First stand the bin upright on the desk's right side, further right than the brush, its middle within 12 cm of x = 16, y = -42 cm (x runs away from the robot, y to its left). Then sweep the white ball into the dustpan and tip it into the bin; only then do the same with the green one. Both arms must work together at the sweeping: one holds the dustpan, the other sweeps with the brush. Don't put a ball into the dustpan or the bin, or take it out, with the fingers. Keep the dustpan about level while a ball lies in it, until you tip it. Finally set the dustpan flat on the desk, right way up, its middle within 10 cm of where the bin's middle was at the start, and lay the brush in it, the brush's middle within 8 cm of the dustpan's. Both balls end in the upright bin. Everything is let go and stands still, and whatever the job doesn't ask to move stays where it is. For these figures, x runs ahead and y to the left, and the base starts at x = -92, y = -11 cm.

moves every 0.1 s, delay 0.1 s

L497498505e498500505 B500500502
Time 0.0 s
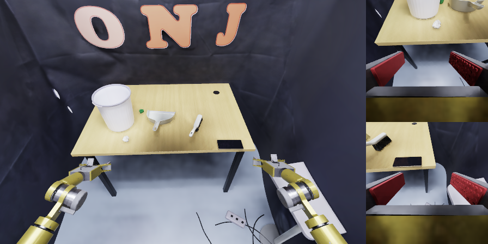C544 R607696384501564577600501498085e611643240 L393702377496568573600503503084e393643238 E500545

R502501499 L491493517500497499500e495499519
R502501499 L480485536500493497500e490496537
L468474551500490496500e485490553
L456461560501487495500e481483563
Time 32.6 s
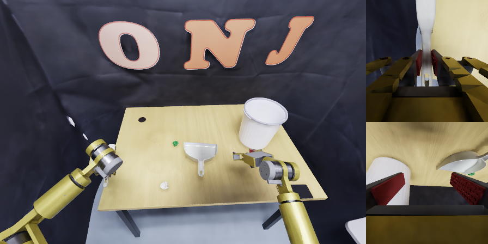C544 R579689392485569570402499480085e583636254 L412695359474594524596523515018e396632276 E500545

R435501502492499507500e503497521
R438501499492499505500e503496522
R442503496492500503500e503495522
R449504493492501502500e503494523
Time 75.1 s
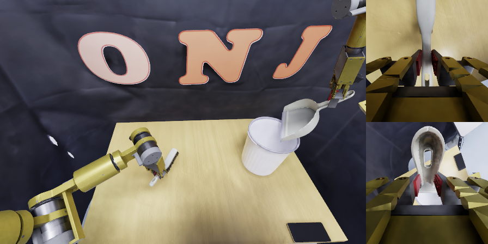C545 R638606390521598505463512408025e625547316 L471695355506599514591501458018e410621293 E500545

R381497554518486514490e473517508
R369491553520487517490e473519507
R423494522510491510490e485512504
R486500503502498502490
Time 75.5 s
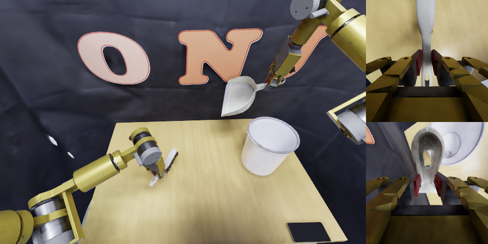C545 R589604413498595533478531408025e613552319 L470695355505599514591501459018e410621293 E500545

hold
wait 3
L500500499500499500490e500501500
L499499498500495500490e501502498
L498496496500489500490e503503496
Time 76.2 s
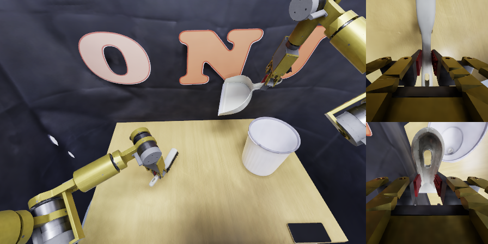C545 R588604413497594533478532408025e613553319 L471695355505599514591501460018e410621293 E500545

L498494493499484500490e505504494
L497492492500481499490e506505493
L496491491501478499490e506507491
L495490490500476500490e508506491
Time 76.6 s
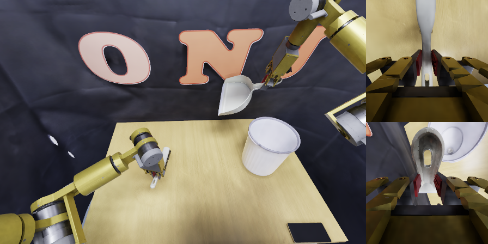C545 R588604413497594533478532408025e613553319 L469692352502599515599500484018e412623291 E500545

L494489490501474499490e509506491
L494488490502473499490e508507490
L493489489501474499490e508506490
L493489490501476498490e508505491
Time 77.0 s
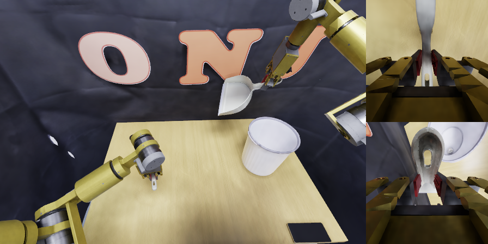C545 R588604413497594533478532408025e613553319 L466687348496599516597500524018e416625287 E500545

L493491490502478498490e506505491
L494492491501481499490e506504493
L496494494501486500490e505502496
L498497497501492500490e503501498
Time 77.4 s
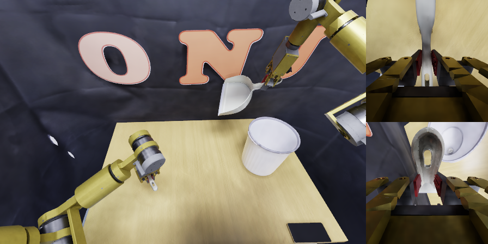C545 R588604413497594533478532408025e613553319 L463683344493598517585497552018e418627284 E500545

L499499498500497500490e501501498
hold
hold
hold
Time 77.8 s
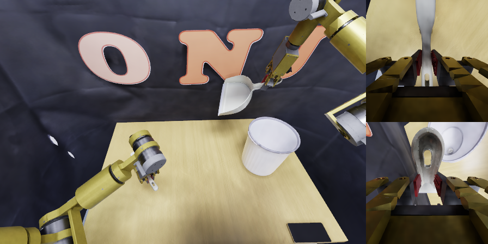C545 R588604413497594533478532408025e613554320 L463682344492598517583497556018e419627283 E500545

hold
R496507500e498504500
R485526502e494516502
R468553503499499501490e487531502
R452578499498498503490e481546501
R436596491497497505490e477558496
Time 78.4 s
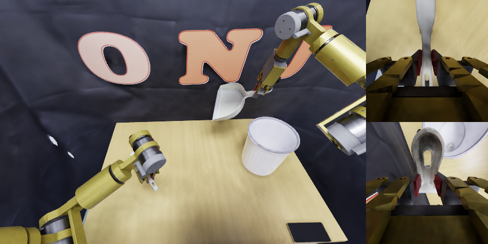C545 R579620414495594533476531408025e610564319 L463682344492598517583497556018e419627283 E500545

R421608479497496507490e474566490
R409613463496496509490e472572482
R400611446495496512490e470573473
R394600433495497515490e471570465
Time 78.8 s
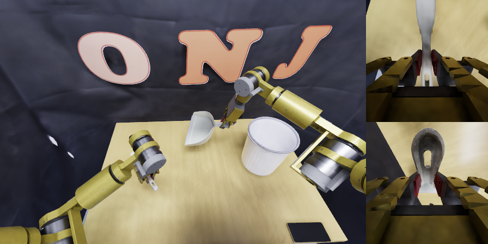C545 R545664404483594529477525406025e600590314 L463682344492598517583497556018e419627283 E500545

R394586422494497517490e472565459
R400568418493498517490e473555457
R410549422493500516490e475545458
R425532432494501514490e480534462
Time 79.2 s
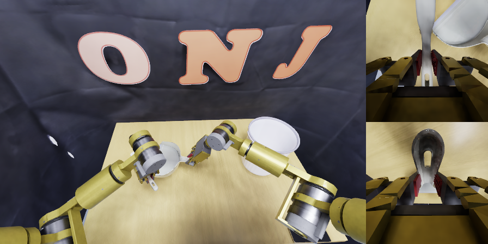C545 R502697373460589521475511404025e589615298 L463682344492598517583497556018e419627283 E500545

R444519447495501511490e485524470
R467509468497500507490e491514482
R487503488499500503490e497505493
R498501498
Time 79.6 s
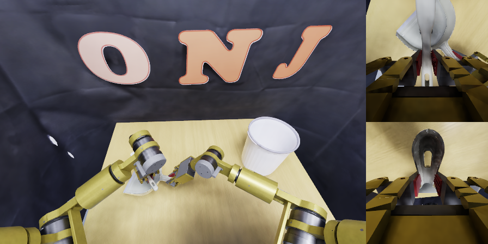C545 R483704354448584516473502404025e583625288 L463682344492598517583497556018e419627283 E500545

hold
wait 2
R499510491499500499490e498503496
R497528475497499497490e492507489
R495531471497499497490e490507487
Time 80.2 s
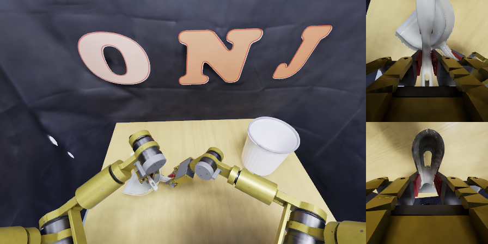C545 R482707352449585516473501404025e582625287 L463682344492598517583497556018e419627283 E500545

R497515484e495504493
R499503496
hold
hold
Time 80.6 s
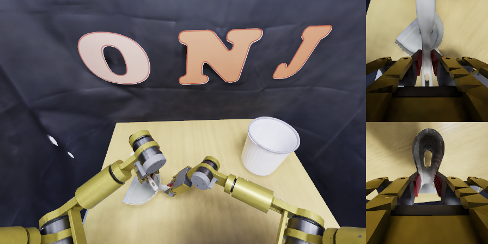C545 R481713346451586513473500404025e580627283 L463682344492598517583497556018e419627283 E500545

hold
R500501500500500500534
R500500500500500500534
R500500500500500500531
R500500500500500500514
hold
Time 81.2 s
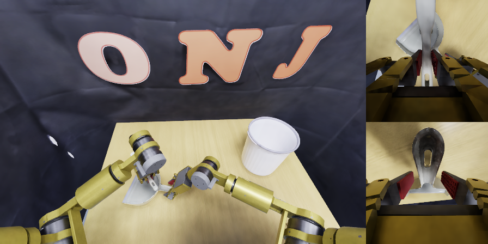C545 R481713346451586513473500404057e580627283 L463682344492598517583497556018e419627283 E500545

hold
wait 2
R503497499
R507493499
R508491499
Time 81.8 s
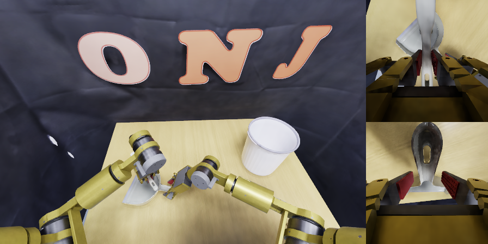C545 R481711346450586513474500404057e581627283 L463682344492598517583497556018e419627283 E500545

R509493498
R508493497
R508492498
R509492498
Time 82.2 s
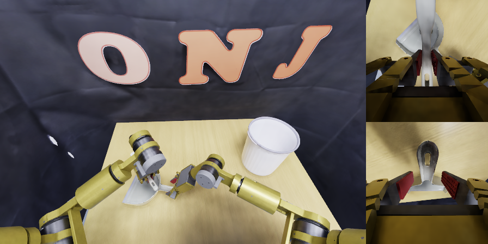C545 R484708345450586513474500404057e584629283 L463682344492598517583497556018e419627283 E500545

R508492498
R508493498
R508492498
R509492498
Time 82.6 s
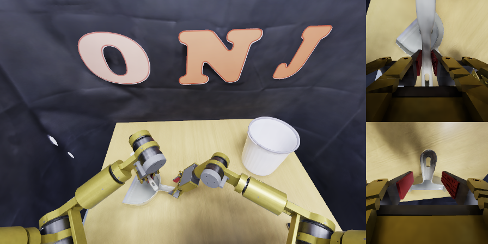C545 R488704345450586514474500404057e588630282 L463682344492598517583497556018e419627283 E500545

R509492498
R509492498
R508492498
R505496498
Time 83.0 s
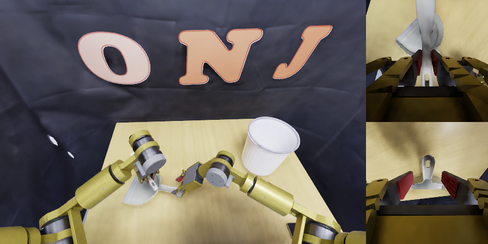C545 R492700344450586514474500404057e592631281 L463682344492598517583497556018e419627283 E500545

hold
hold
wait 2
L502518495e497506493
L505556482497502500490e493515480
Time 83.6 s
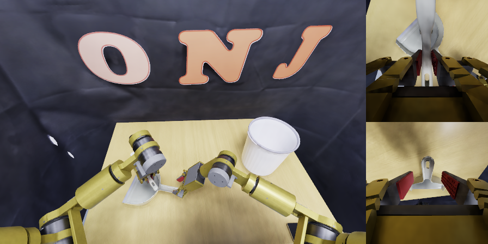C545 R492700343450586514474500404057e593631281 L463684343492598517582497557018e419628282 E500545

L504584467495503501490e491521470
L501571467496503502490e493517473
L499532482498502501490e497508488
L500506496
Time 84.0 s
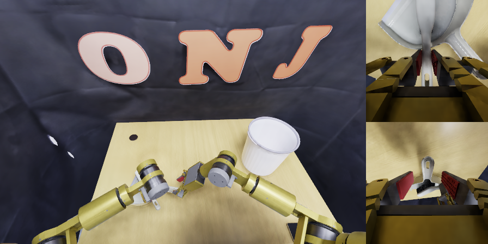C545 R492700343450586514474500404057e593631281 L464710333491599512584501554018e416634273 E500545

hold
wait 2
L499500500500500500529
L500500500500500500529
L500500500500500500526
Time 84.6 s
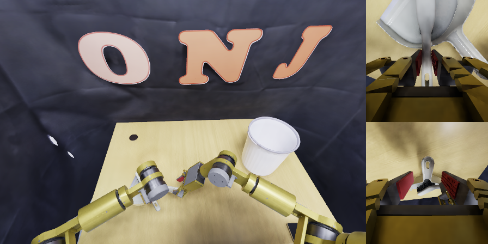C545 R492700343450586514474500404057e593631281 L464710333492599513584500554019e415634273 E500545

L500500500500500500508
hold
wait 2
L500495500
L500489500
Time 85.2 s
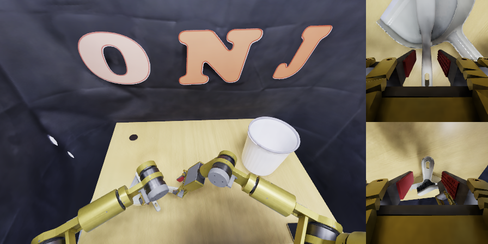C545 R492700343450586514474500404057e593631281 L464710333492599513584500554044e415634273 E500545

L500487500
L500486501
L500486501e498496509
L501487501e498495510
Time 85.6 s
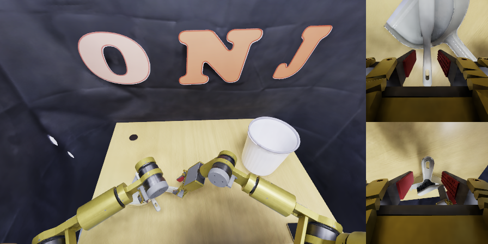C545 R492700343450586514474500404057e593631281 L464704333492599513584500554044e416634274 E500545

L499487501
L500486501500499500500
L500486501
L501486501
